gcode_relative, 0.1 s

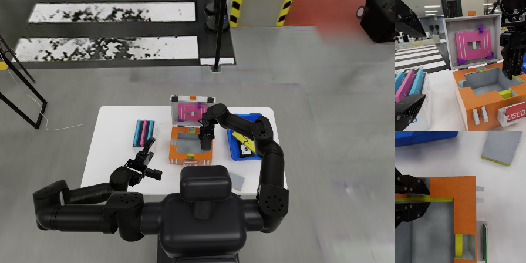R 481 -63 90, -1 0 -100, 7 100 0, 13. L 426 220 215, 85 -34 -40, -34 22 -92, 101. Camera -129 30 1339, 49 -3 -87, -3 -100 2

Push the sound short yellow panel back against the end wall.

T1 G91 G1 X-0.2 Y-0.9 Z-0.1 A0.0 B0.0 C0.0 S0.0
T2 G91 G1 X0.0 Y0.0 Z0.0 A0.0 B0.0 C0.0 S100.4
